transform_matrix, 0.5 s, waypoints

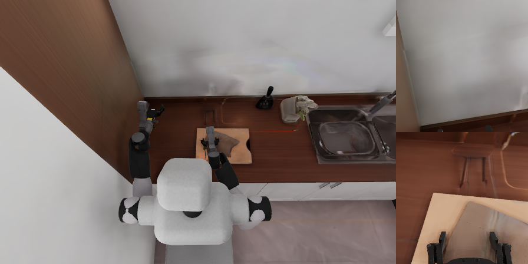R 487 -81 40, 78 5 -63, 7 -100 -1, 70. L 574 222 291, 96 -13 -23, -13 -99 -2, 70. Camera -136 -35 1255, 49 2 -87, -1 -100 -2
right matrix: 0.627 0.065 0.776 0.487 0.037 -0.998 0.054 -0.081 0.778 -0.005 -0.628 0.040; gripper: 0.070
left matrix: 0.227 -0.134 0.965 0.574 -0.046 -0.991 -0.127 0.222 0.973 -0.015 -0.231 0.291; gripper: 0.070

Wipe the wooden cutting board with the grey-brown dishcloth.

right matrix: 0.627 0.065 0.776 0.487 0.037 -0.998 0.054 -0.082 0.778 -0.005 -0.628 0.031; gripper: 0.000
